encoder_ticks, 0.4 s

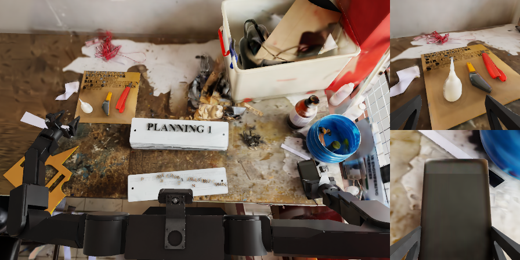R joints -4 104 67 -95 -87 12 -10, 231 -564 51, 57 10 -81, 17 -99 -1, 75. L joints 10 -61 -9 70 57 -34 -5, 489 496 123, 90 -35 -25, -36 -93 0, 75. Camera -7 -44 1234, 37 -1 -93, 1 -100 1
2001,3227,2815,965,1060,2186,1932,75,2165,1357,1941,2840,2695,1661,1990,75

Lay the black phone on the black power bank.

2002,3224,2817,966,1060,2180,1929,100,2165,1357,1941,2840,2695,1661,1990,75
